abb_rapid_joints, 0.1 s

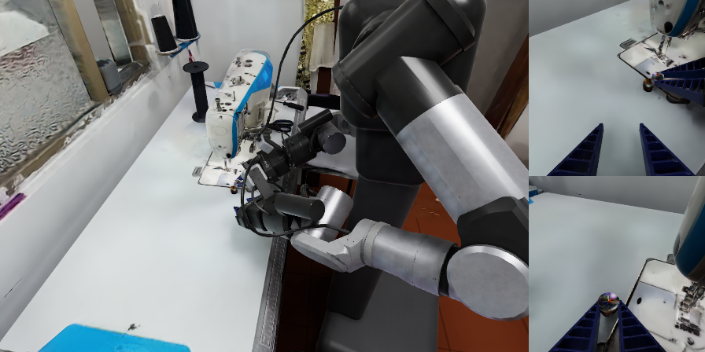R joints 7 -8 42 -100 -3 15 -98, 324 91 34, 70 63 -34, 66 -75 0, 20. L joints 42 38 -12 -131 43 11 116, 254 200 79, 80 -38 -47, -43 -90 0, 40. Camera -20 658 652, 31 -67 -67, -91 -41 -1
T_ROB_R: MoveAbsJ [7.3,-8.3,42.0,-100.4,-2.8,14.9,-98.2], vmax, fine, tool0;
T_ROB_R: g_MoveTo 19.8;
T_ROB_L: MoveAbsJ [42.2,37.6,-12.3,-131.2,43.5,11.0,115.8], vmax, fine, tool0;
T_ROB_L: g_MoveTo 39.6;

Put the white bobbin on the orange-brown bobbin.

T_ROB_R: MoveAbsJ [5.6,-6.1,41.7,-97.3,-2.4,14.7,-98.4], vmax, fine, tool0;
T_ROB_R: g_MoveTo 9.2;
T_ROB_L: g_MoveTo 40.4;
